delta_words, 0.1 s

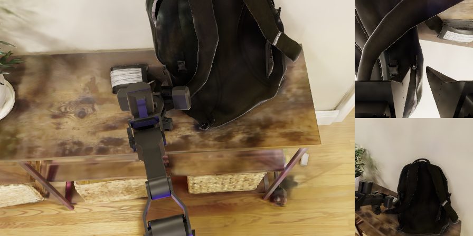R -48 1055 561, 18 46 87, -97 23 8, 28. Camera 1530, 0 92 40, 100 0 0

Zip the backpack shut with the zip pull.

R right 0 close 1
